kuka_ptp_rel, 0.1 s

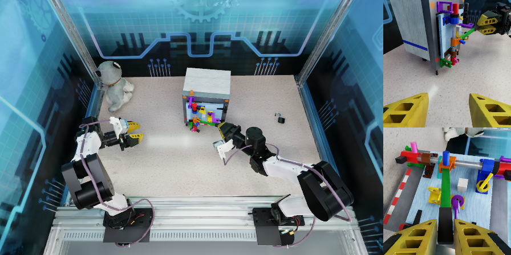R joints 28 80 27 40 -11 -99, 337 -80 165, 73 64 -23, 11 23 97, 13. L joints 24 87 53 -46 78 79, 306 259 190, 42 -88 -21, -90 -43 0, 39. Camera -151 34 984, 51 1 -86, 0 -100 -1

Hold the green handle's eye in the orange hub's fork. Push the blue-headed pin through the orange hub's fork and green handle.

R: PTP_REL {A1 -0.75, A2 0.58, A3 0.48, A4 0.01, A5 -1.48, A6 -0.39}
R: GRIP(0.0)
L: GRIP(39.8)
